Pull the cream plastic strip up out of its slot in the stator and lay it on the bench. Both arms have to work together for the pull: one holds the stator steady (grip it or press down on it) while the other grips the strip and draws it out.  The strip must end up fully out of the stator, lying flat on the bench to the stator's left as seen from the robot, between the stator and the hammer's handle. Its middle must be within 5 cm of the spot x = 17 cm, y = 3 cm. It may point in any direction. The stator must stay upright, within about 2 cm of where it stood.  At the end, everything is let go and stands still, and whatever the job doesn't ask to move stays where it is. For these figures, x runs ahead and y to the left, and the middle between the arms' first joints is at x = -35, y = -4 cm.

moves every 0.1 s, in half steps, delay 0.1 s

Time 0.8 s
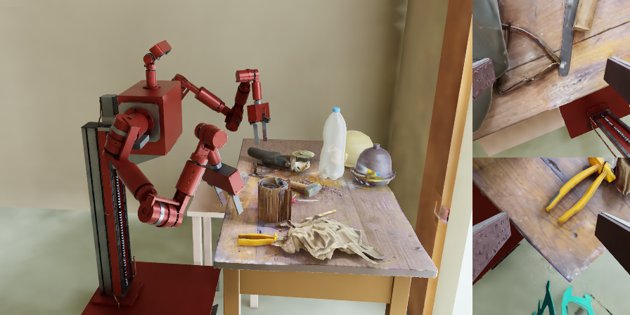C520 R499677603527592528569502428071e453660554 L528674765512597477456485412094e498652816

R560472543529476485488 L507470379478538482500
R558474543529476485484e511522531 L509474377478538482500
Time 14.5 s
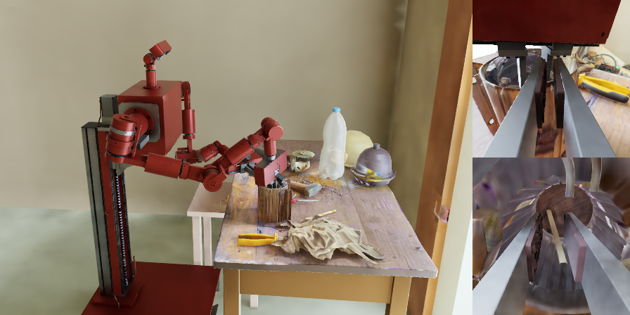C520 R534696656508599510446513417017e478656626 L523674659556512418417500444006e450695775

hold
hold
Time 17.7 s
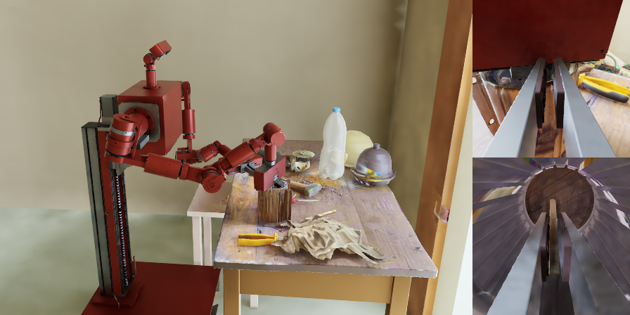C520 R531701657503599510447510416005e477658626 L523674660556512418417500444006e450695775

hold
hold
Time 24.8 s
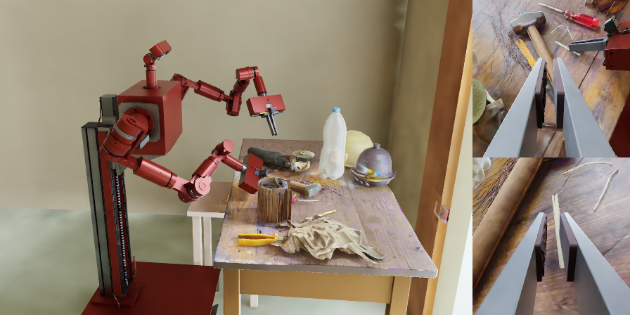C520 R543708710581557516486545412014e457679636 L542658746528579445411500454005e496636836

R500496500500500500518
R500492500500500500513
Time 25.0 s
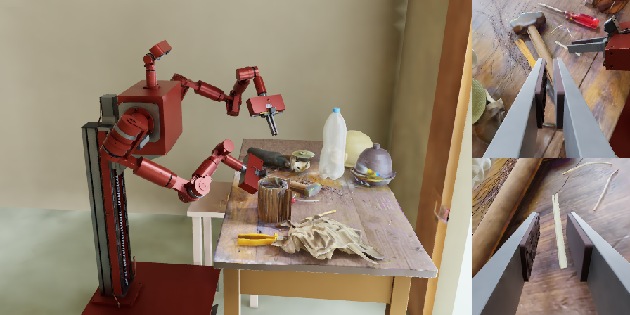C520 R543708710581557516486545412027e457679636 L542658746528579445411500454005e496636836

R498484500
R494476501
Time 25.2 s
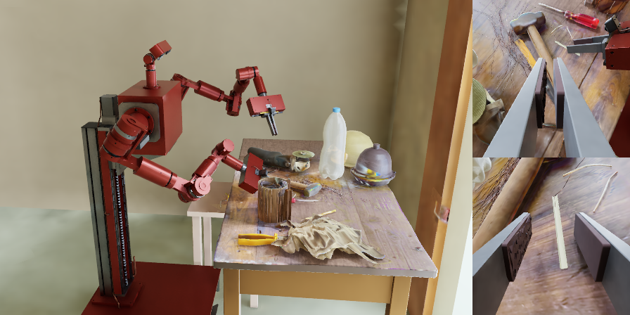C520 R543707709581557516486545412036e457679636 L542658746528579445411500454005e496636836

R488460501
R484446501
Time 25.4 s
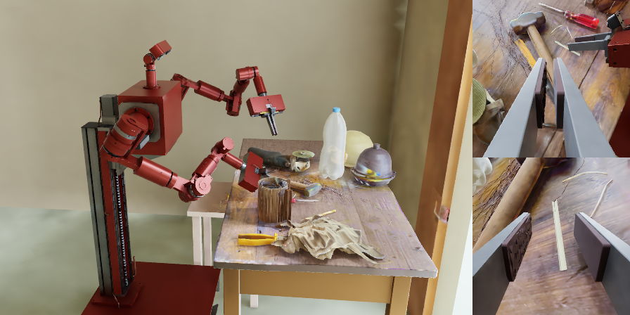C520 R542704709581557515485545412036e458678636 L542658746528579445411500454005e496636836

R480436502
R476430502
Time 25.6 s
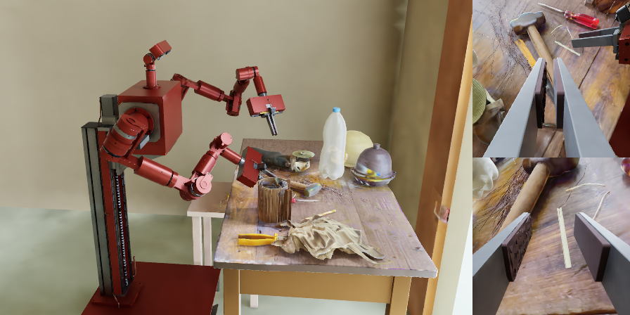C520 R540697709581557515485545412036e459677638 L542658746528579445411500454005e496636836

R482448502
R490468501e514484503
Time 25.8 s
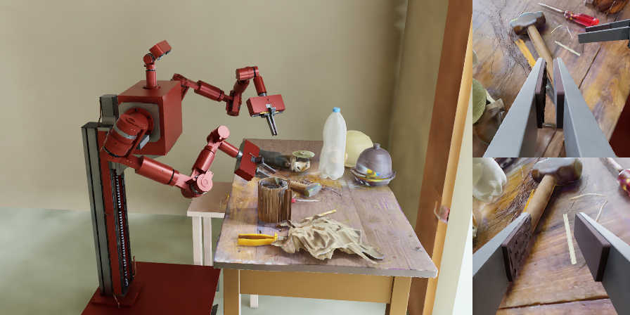C520 R538691709581557516485545412036e460675638 L542658746528579445411500454005e496636836

R496486500e512490499
R500494500
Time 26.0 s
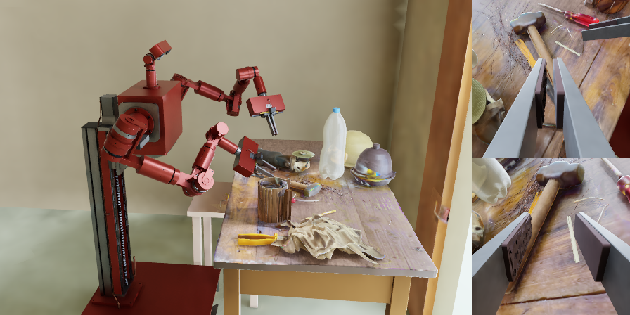C520 R538689709581557516485545412036e461674639 L542658746528579445411500454005e496636836

hold
hold
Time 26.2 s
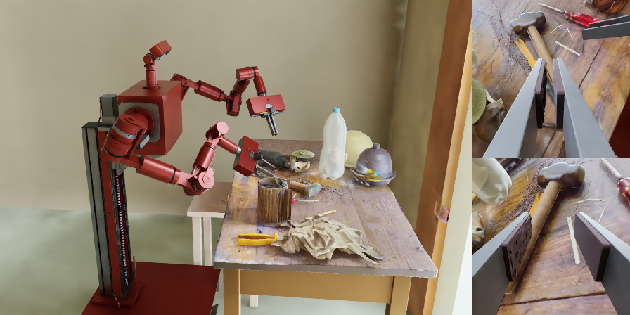C520 R538688709581557516485545412036e461674639 L542658746528579445411500454005e496636836

L500500500500500500532
L500500500500500500532
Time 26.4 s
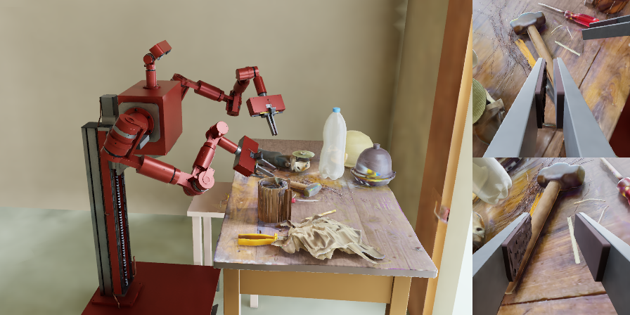C520 R538688709581557516485545412036e461674639 L542658746528579445411500454020e496636836

L500500502500500500518
hold
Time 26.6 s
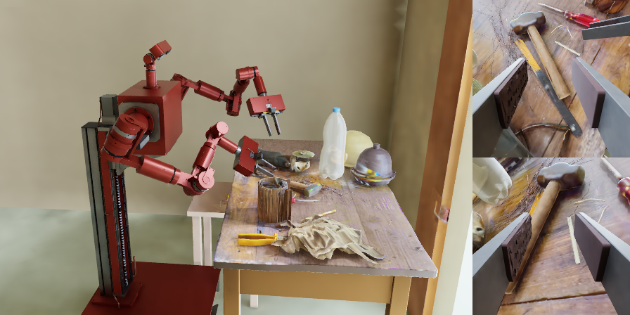C520 R538688709581557516485545412036e461674639 L542658746528579445411500454037e496636836

hold
hold
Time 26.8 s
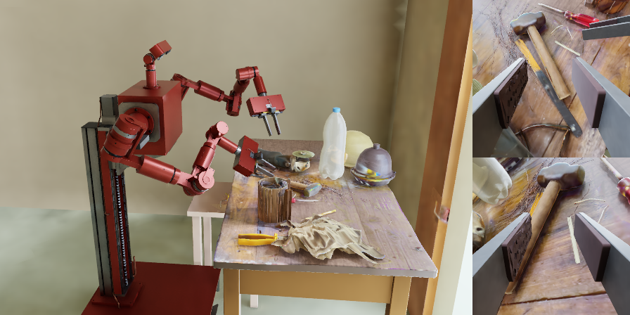C520 R538688709581557516485545412036e461674639 L542658746528579445411500454037e496636836

hold
hold
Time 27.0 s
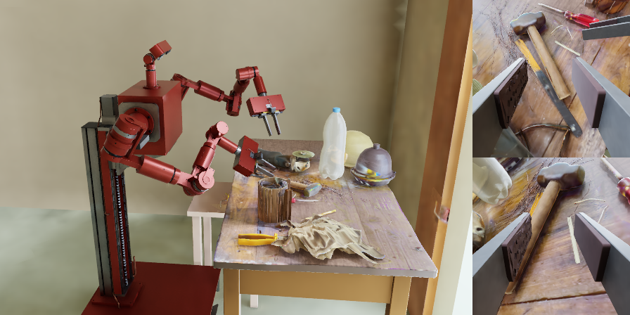C520 R538688709581557516485545412036e461674639 L542658746528579445411500454037e496636836

hold
hold
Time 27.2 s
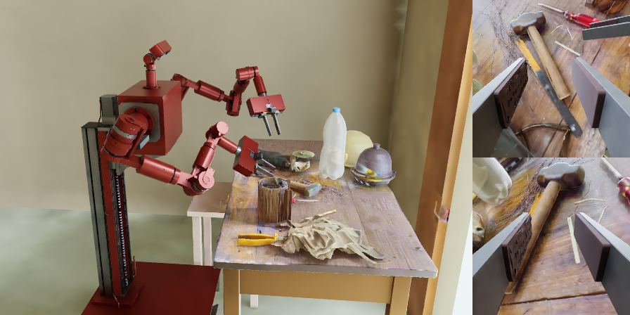C520 R538688709581557516485545412036e461674639 L542658746528579445411500454037e496636836

hold
hold
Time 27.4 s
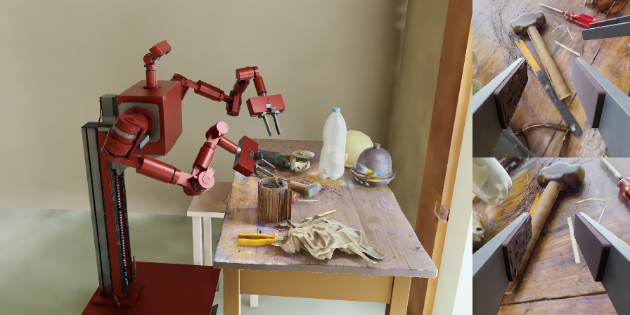C520 R538688709581557516485545412036e461674639 L542658746528579445411500454037e496636836

hold
hold
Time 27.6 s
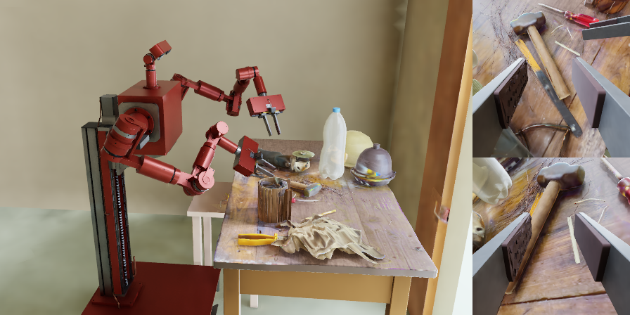C520 R538688709581557516485545412036e461674639 L542658746528579445411500454037e496636836

hold
hold
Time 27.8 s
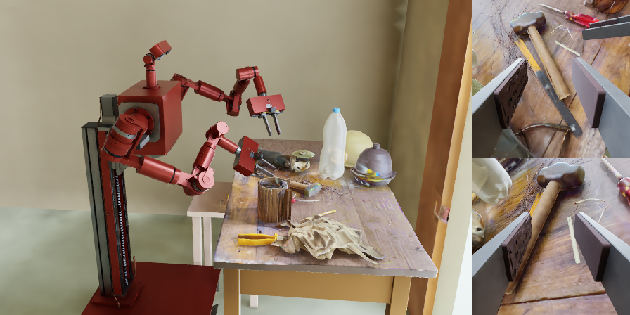C520 R538688709581557516485545412036e461674639 L542658746528579445411500454037e496636836

done
